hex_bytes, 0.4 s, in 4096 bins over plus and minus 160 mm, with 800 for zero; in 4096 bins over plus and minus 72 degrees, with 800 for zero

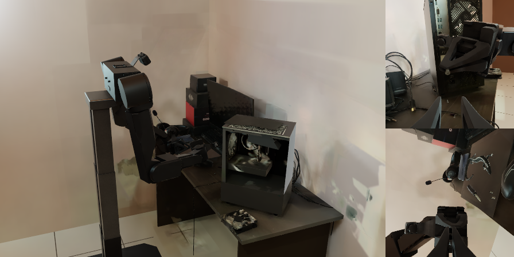R 19 789 1889, -13 16 98, 28 95 -12, 3. L -30 816 1931, 71 -22 -67, -67 8 -74, 19. Camera 967, 0 34 94, 100 0 0

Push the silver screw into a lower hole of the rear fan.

8017F77FF806808805FFF80480F8B1802806801CF8
